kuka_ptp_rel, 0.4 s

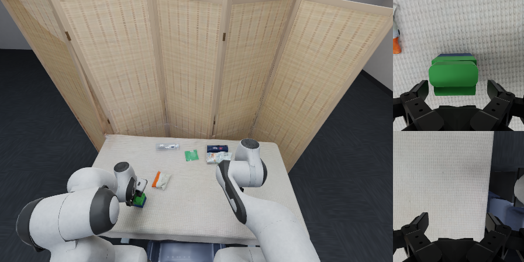R joints 0 -40 -1 -154 -1 112 46, 324 -253 296, -4 0 -100, -100 1 4, 85. L joints 1 -6 8 -163 3 158 62, 361 301 82, 0 1 -100, -98 20 0, 85. Camera -114 -40 1139, 70 -1 -71, 1 -100 2

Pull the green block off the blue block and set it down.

L: PTP_REL {A1 -0.08, A2 2.25, A3 -0.13, A4 0.00, A5 -0.80, A6 2.26, A7 0.54}
